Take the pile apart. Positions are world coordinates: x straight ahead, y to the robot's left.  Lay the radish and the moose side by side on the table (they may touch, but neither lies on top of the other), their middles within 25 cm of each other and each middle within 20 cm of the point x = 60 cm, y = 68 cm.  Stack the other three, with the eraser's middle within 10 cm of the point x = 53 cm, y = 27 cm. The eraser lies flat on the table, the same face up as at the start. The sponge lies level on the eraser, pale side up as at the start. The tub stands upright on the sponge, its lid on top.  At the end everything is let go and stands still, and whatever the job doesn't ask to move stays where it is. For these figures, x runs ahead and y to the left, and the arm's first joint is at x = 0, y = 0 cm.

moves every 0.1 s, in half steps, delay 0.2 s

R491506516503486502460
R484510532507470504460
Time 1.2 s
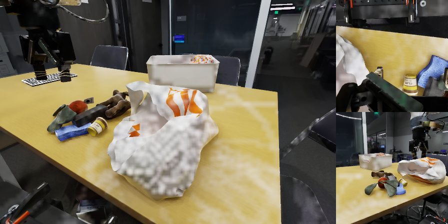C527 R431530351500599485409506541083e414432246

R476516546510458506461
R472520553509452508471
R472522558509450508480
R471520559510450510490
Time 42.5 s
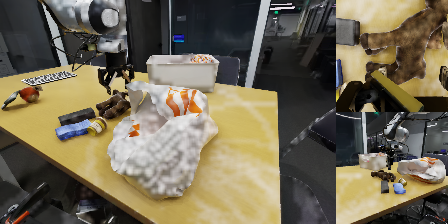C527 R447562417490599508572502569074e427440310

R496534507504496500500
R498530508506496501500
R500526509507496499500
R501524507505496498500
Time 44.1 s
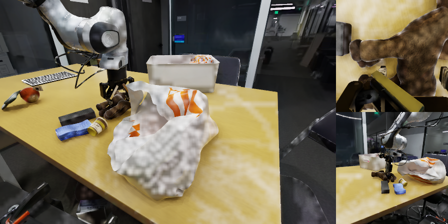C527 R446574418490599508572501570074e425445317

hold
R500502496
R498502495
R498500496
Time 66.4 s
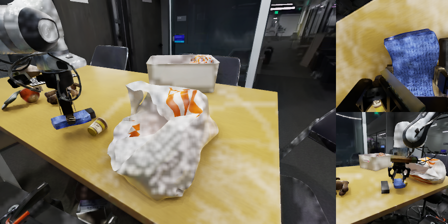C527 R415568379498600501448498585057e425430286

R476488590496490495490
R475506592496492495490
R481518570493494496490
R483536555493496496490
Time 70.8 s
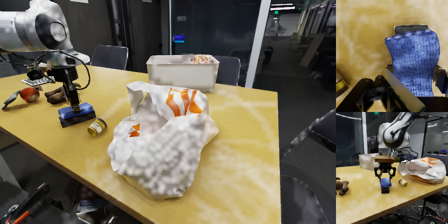C527 R409571398500600500441500581056e419436303

R500500500500500500519
R500498500500500500520
R500496500500500500514
R501472498500500500505
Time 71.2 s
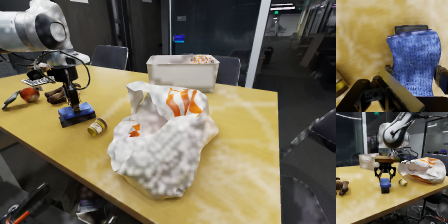C527 R409571398500600500441500581066e419436303

R505452496
R519430488493490501500
R534416480486480501500
R560426472480470503500
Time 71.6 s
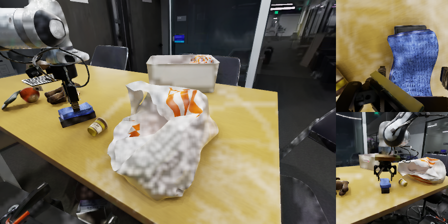C527 R409568398499600500441500581076e420435301

R581442468476466505500
R591470465474462506500
R591492465474462506500
R566504478479472504500
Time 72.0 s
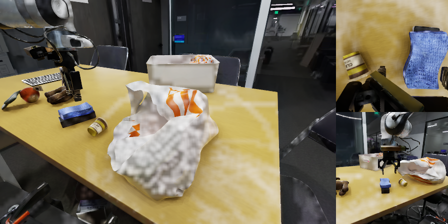C527 R416557392497599490430505571076e423433295

R556510483482476504500
R548512488483478502500
R548514493483478502500
R549516498484482500500
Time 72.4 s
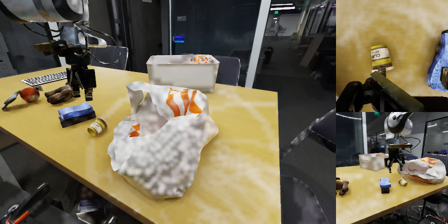C527 R426556386496598479419509558076e425433295

R546516503487484499500
R543514506488488498500
R538514506490490497500
R537512507490490497500
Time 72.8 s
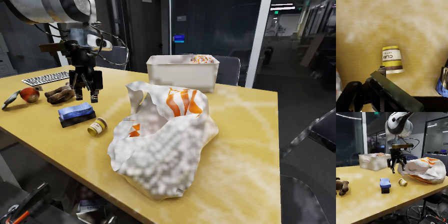C527 R430557382496596473414510550076e426433296

R537512507491490495500
R537510507491490495500
R536510509492492493500
R533508512494494494500
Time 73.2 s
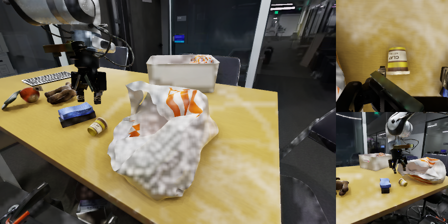C527 R433558381495595470411510545076e426434298

R529508514495496493500
R526508515495498493500
R526508515495498493500
R525508517495498493500
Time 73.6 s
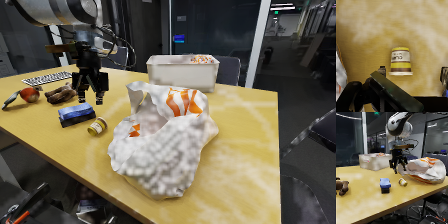C527 R434558380495595468410510543076e426434299

R522508515497500494500
R514506512
R506504506
hold
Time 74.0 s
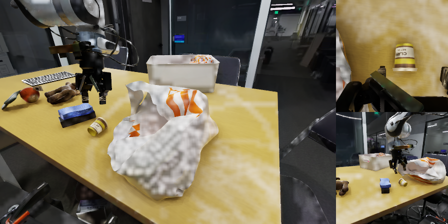C527 R437559382498594467410513542076e426435301

R498498499
R497496498
R498496496
R498496496
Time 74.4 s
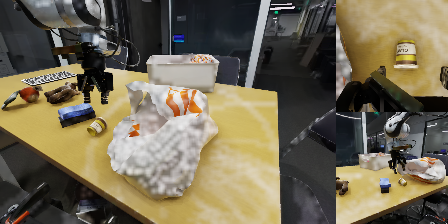C527 R438559383499594466410514542076e426436302

R496496495
R496496495
R496496495
R498496496
R498496496
R498498496
R498500495
R498500495
R500502496
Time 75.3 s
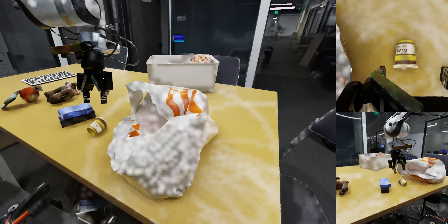C527 R437559383499594466411514543076e426436302

hold
hold
hold
hold
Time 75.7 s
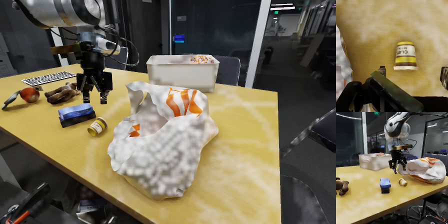C527 R437559382499594466411514543076e426435302

hold
R500522496
R500544488
R501566482
R499576481
R500574484
R499558493
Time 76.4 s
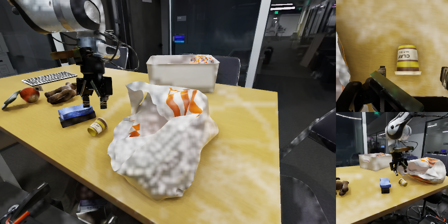C527 R437563379499594466411514543076e426436302

R499550497
R499544502
R498542503
R496540502
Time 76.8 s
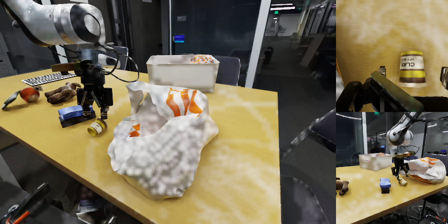C527 R437571376499594466411515543076e426436303

R495538504
R495536504
R495534504
R495534504
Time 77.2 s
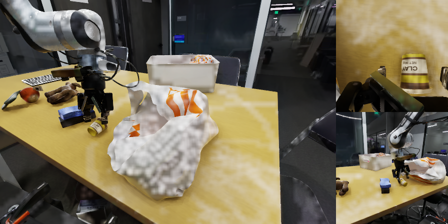C527 R438574375500594466411515543076e425437304

R494530506
R495524509
R494520510
R493516512
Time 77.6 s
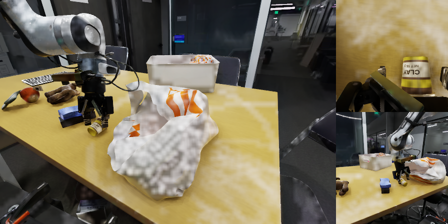C527 R438577374500594466411516542076e425437305

R493516512
R493516512
R494514510
R495512509
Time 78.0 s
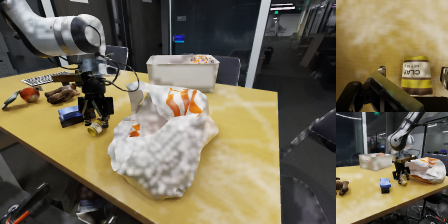C527 R438577374500594466411515543076e425438306

R495506509
R498500508
R501498507
R502496504
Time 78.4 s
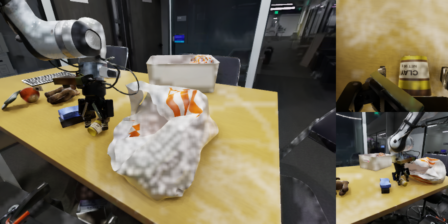C527 R437579375499594466411514543076e425438307

hold
hold
R502498497
R500498496
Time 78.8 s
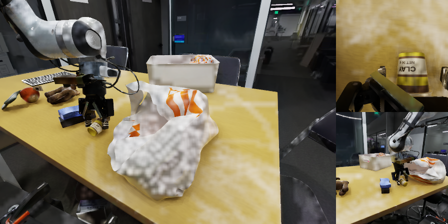C527 R437579376499594467411514542076e425439308

R499498497
R498498496
R498498496
R499498497
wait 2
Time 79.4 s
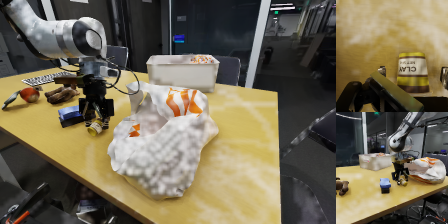C527 R437579376499594467411514542076e425439308

hold
hold
R500498500500500500460
R500500500500498500460
R501500498500498500460
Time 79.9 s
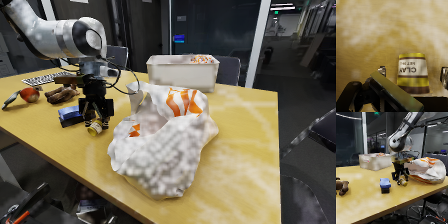C527 R437579375499594466411514542075e425439308

R501500498500500500460
R501500498500500500460
R501500498500500500460
R501500498500500500460
